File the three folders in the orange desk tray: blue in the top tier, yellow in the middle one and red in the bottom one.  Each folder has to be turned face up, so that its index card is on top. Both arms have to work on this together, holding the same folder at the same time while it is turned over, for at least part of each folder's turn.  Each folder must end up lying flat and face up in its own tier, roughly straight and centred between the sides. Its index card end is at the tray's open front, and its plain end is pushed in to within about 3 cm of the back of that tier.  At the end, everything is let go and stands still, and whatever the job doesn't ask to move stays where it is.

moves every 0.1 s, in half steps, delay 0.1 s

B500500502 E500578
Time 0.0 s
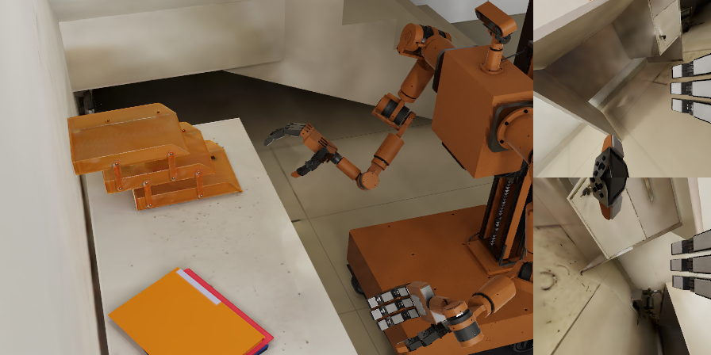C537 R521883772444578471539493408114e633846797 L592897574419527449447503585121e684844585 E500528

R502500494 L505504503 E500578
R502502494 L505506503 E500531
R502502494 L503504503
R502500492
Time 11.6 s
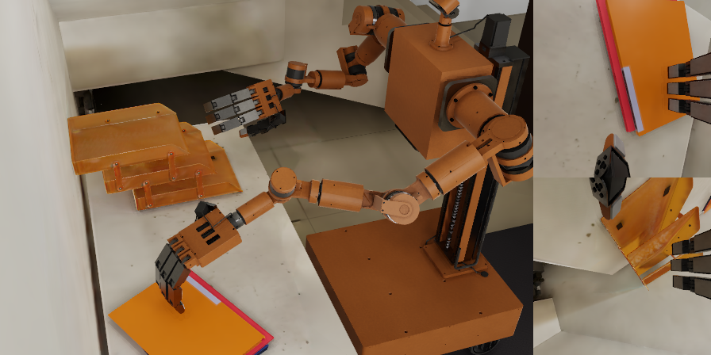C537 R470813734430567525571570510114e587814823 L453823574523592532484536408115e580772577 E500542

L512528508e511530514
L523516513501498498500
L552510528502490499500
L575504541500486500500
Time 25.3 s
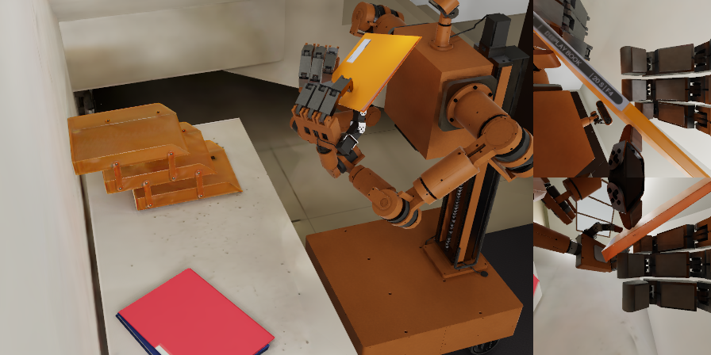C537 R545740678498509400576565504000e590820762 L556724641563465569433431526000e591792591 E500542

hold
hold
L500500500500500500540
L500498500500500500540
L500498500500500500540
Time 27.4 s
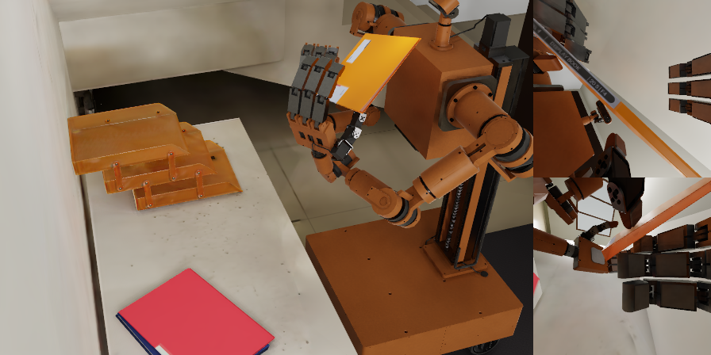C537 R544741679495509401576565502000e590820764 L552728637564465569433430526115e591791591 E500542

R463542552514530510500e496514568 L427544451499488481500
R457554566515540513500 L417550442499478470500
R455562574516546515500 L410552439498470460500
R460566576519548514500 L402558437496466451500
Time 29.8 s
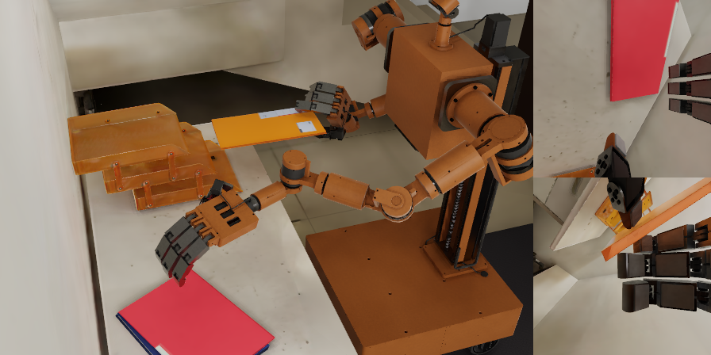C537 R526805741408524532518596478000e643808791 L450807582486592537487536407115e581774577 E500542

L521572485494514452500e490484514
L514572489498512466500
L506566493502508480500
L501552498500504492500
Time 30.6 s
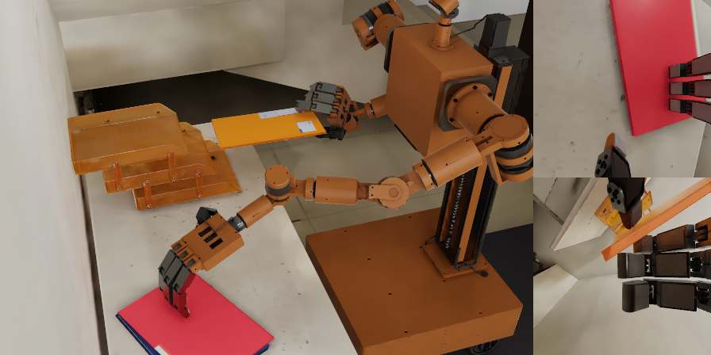C537 R526805742408524532518596478000e643808791 L453829577521593531490534407114e577768583 E500542

L502504501
hold
hold
R494504500504498501500 L499502502
R488508498507496504500 L500504500
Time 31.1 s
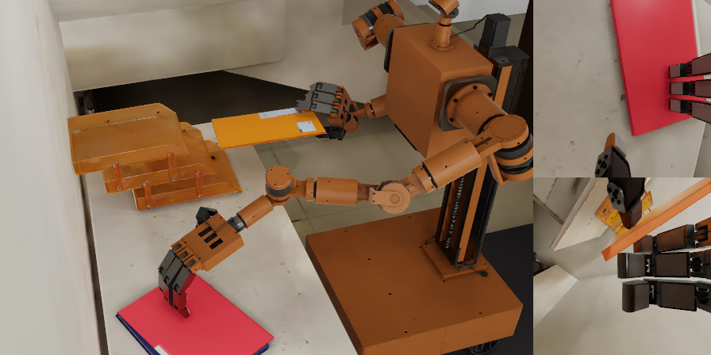C537 R526805741408524532518596478000e641809791 L453829577521592532490535407114e578770584 E500542

R475514494512492508500 L507504504
R461520490516490509500 L514506508502498499500
R445522488516490509500 L538504520502492499500
R432522484514492508500 L559500533501488498500e533564487
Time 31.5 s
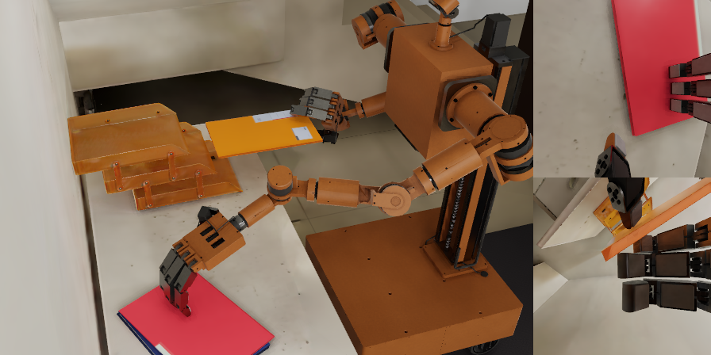C537 R519808740406516529513598488000e633813794 L455829580520592533491535407115e580773583 E500542

R423518479507496506500 L577506542501486498500e540568493
R419516478 L586506547502484501500
R415512477502500501500 L591506546500484500500
R413510476 L592506549501484498500
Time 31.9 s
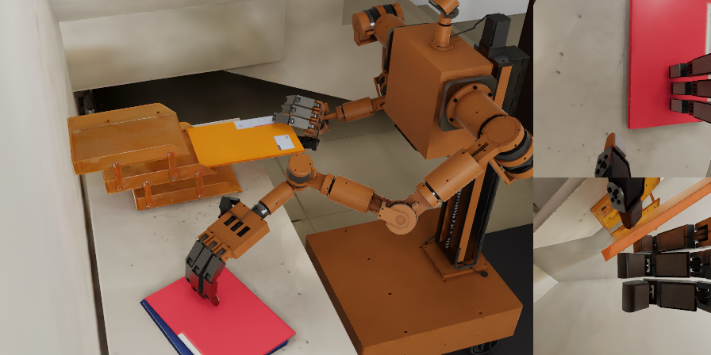C537 R503813736404512527511599493000e616819793 L471829590517592535500536407115e587786582 E500542

R416506475502500499500 L592508549501484498500
R416504475504500499500 L590510548501484498500
R416504475504502499500 L590512548501484498500
R416502475504502499500 L591510550500484500500
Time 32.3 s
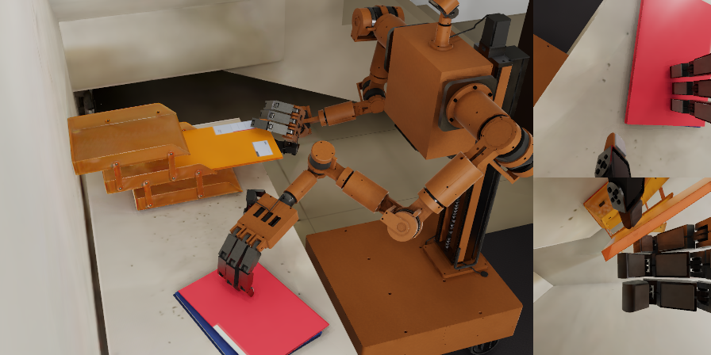C537 R485814731405512528511599495000e599822789 L490830599512592537512535407115e593794585 E500542

R425502478 L592510549500484500500
R435500480504500499500 L592512549501484498500
R454498486 L588512547501484498500
R471500491 L585510544501484498500
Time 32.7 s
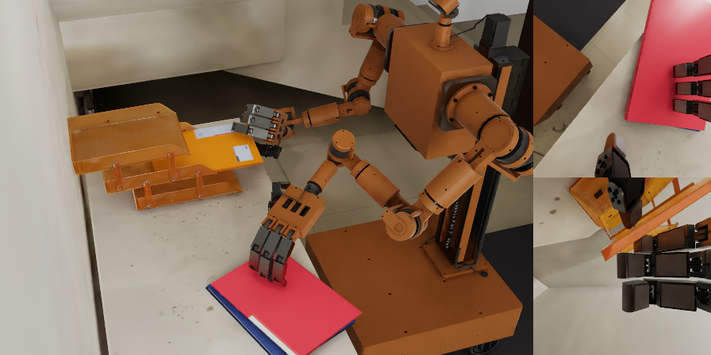C537 R470815727405512529512599498000e586822786 L509832609507592538523536409115e597799592 E500542

R487500496 L562508531501490498500e505504518
L542506521501494498500e498498506
L521504513
L507504504
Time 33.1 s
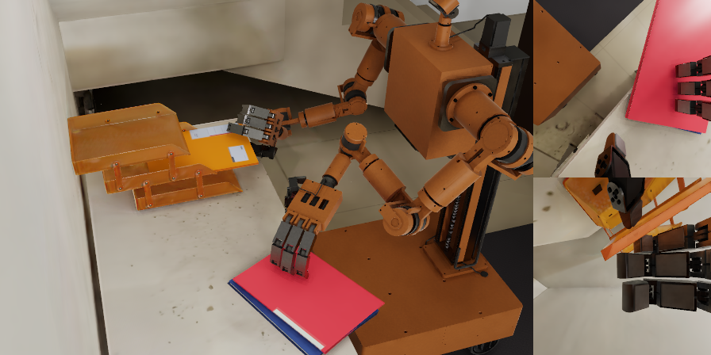C537 R467815726405511529511599498000e582821785 L520832615504592539529536411115e599801596 E500542

L504504501
L504504501
L504504501
L504504501
L504504501
L504504501
R500500500500502500540 L491496495501504498500
R500502500500502500540 L478490489501506498500
R500500500500500500540 L449490476501514498500
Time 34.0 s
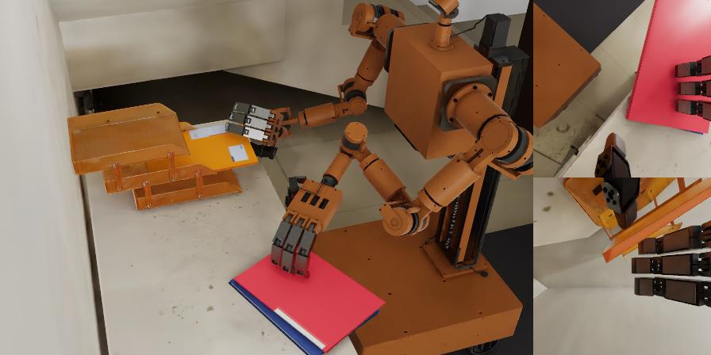C537 R467815726405512529512599498036e582821785 L520832615507592538528535411114e598800595 E500542

R500498500500500500540 L426490463501520498500
R513500506500500500540 L413496455500522500500
R526500510500500500535 L408502451500524500500
R548500521500500500518 L407504449500524500500
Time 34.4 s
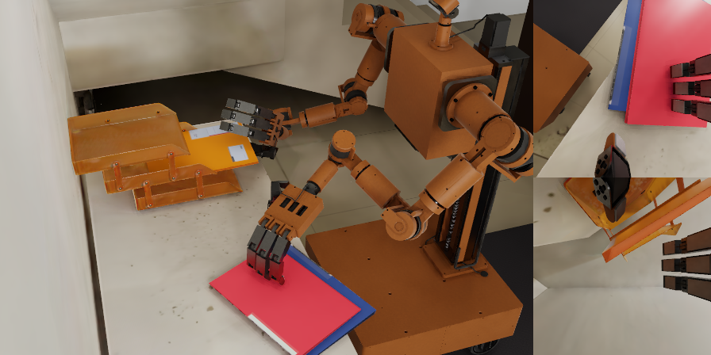C537 R468815726405512529512599498104e585822786 L503831607513592537515535408114e595796586 E500542

R567500529 L407504449500524500500
R570496517500496494500 L406506451501520498500
R566492503500492485500 L404504452502518501500
R549474475497484474500 L406504452502516501500e470456482
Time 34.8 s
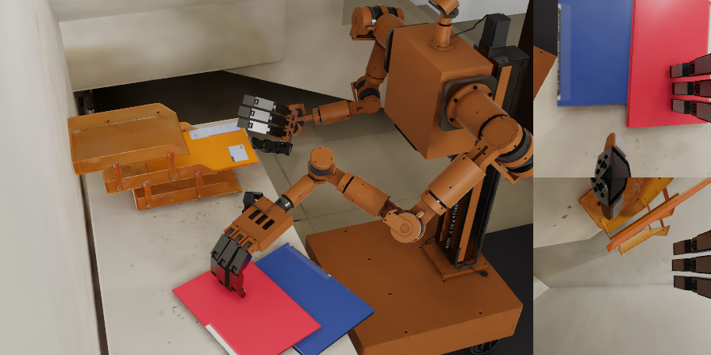C537 R482814729405515526515599499114e597822790 L483832596519592535500535406114e591790578 E500542

R536464450496478465500 L406506452500516500500
R514462446497480468500 L407508455500516500500
R497466449498484472500 L407508455500514500500
R468482461501494484500 L429498466500510500500
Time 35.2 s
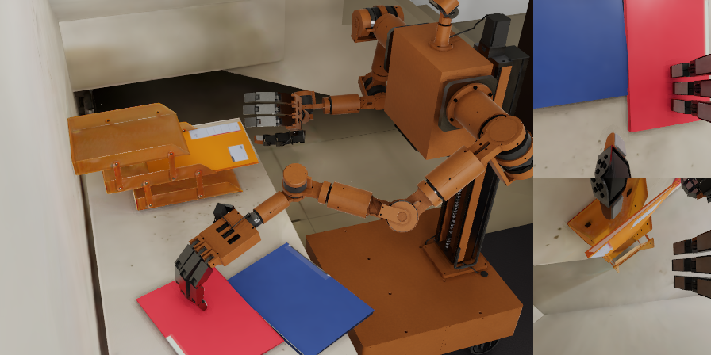C537 R488807720408539511539592500114e605822794 L464832585521592532490535407114e585781577 E500542

R500500500500500500500 L500500500500500500500
R500500500500500500500 L500500500500500500500 B500500500
R490498491 L485506489
R492496498 L493496496
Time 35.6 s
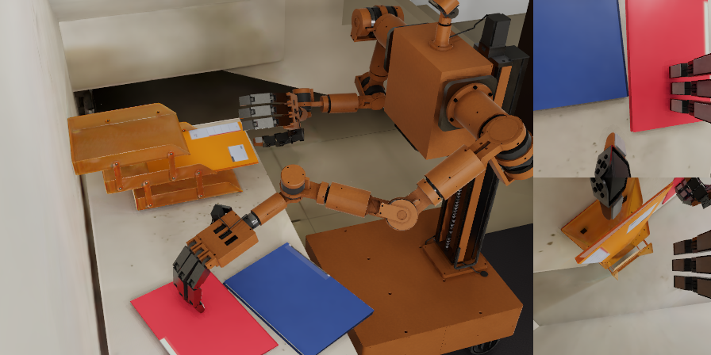C537 R486806716410543509543590501114e602822795 L462832583522592532489534407114e584780577 E500542

L500496500
hold
hold
R494498498 L506488502
R489494497 L510478503
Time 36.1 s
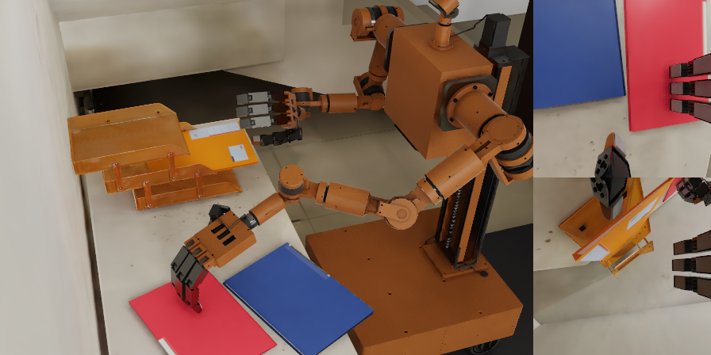C537 R485806716410543509543590501114e601822794 L462831583522592532489535407115e584779577 E500542

R479496494501500498500 L531466507500494500500
R471498491 L553458510500488500500
R450498485501502498500 L585470515500474500500
R429500479503504497500 L614486516500462500500
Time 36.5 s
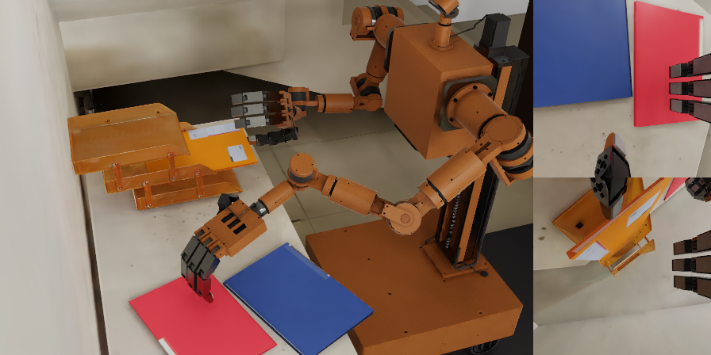C537 R480805715411544509544590501114e596822793 L470823585519592534496535406114e586782574 E500542

R423498477504504499500 L628496518501456498500
R425496477502504499500 L634500520501454498500
R437496481502504499500 L621512520500460500500
R447498482 L607522518500466500500
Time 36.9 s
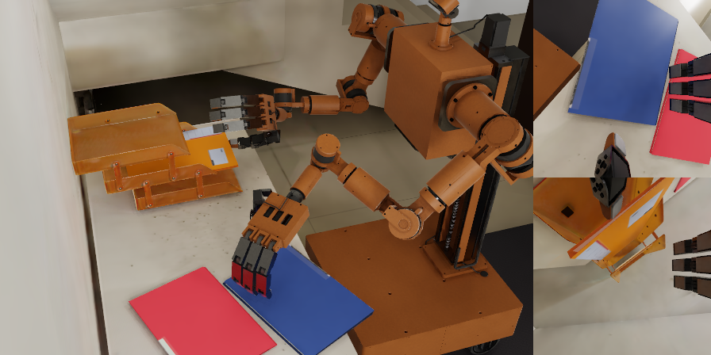C537 R464805711412545513546589502114e583822788 L498823588508592538526535410114e591789578 E500542

R456498487502502499500 L577536515500480500500
R464496489 L548548513500492500500
R469498491502502501500 L529540509
R473500492 L515526505
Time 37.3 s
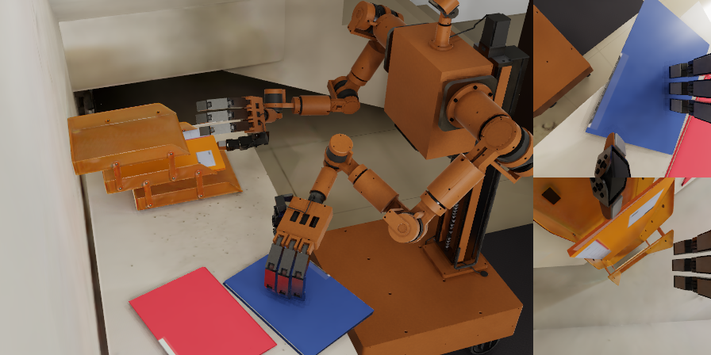C537 R454805708412545516546589503114e575820785 L513831592503592538538535414114e596796582 E500542

R496494501 L523514507
R516488509 L539506510
R542482521 L552504514
R560480531 L557504518
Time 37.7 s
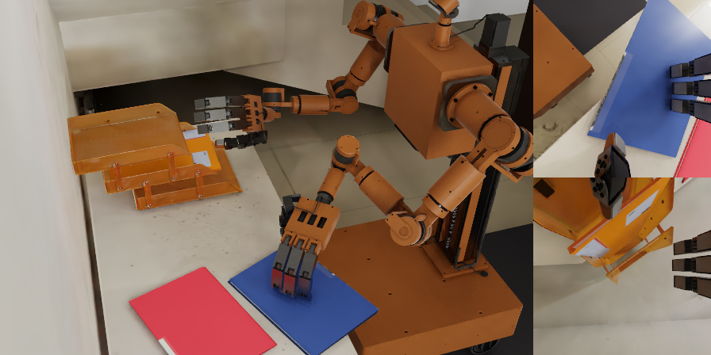C537 R456803708412545516546589503114e575820785 L518832594502592539537536414115e598798582 E500542

R551484524 L544504513
R535490517 L529502507
R516496509 L515502505
R503500503 L506502502
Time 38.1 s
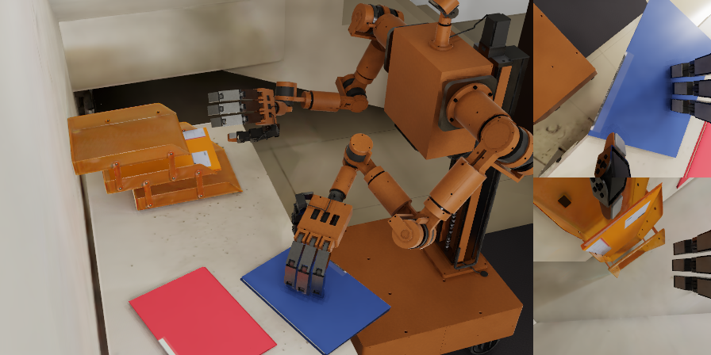C537 R465800712412545516546589503114e584822790 L525832597502592539537536414115e600800581 E500542

hold
hold
L502490501
L502476501
L498460480498496508500
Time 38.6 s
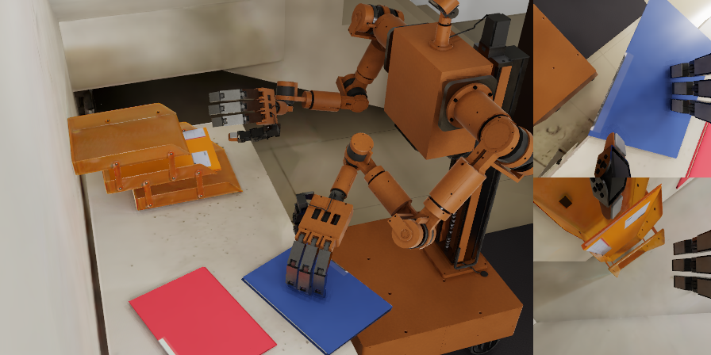C537 R465800712412545516546589503114e584822791 L527832597503592539537535414115e600800580 E500542

L491446462495494515500
L493450427489488528500
L495458398484484539500
L514474377481482542500
